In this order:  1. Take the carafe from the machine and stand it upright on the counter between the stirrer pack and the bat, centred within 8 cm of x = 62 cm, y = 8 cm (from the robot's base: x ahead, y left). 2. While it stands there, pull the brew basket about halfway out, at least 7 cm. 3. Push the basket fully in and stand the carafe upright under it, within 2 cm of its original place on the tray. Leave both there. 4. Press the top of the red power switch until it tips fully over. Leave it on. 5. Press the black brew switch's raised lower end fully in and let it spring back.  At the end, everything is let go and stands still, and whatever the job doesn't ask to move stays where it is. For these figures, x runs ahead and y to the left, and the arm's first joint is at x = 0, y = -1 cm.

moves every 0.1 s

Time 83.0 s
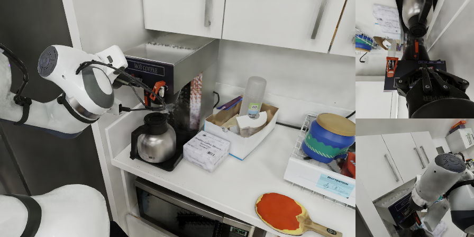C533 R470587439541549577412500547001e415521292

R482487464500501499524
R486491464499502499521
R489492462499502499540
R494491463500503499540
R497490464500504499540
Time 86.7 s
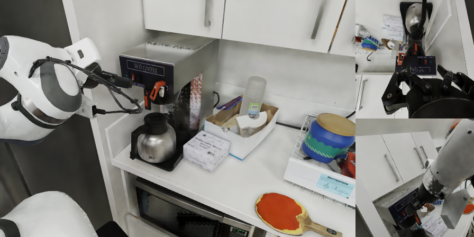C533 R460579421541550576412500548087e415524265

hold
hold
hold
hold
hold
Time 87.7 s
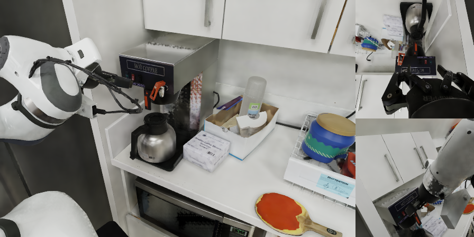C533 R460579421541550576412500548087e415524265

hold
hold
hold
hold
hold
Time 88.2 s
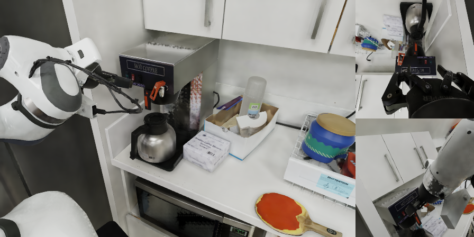C533 R460579421541550576412500548087e415524265

done
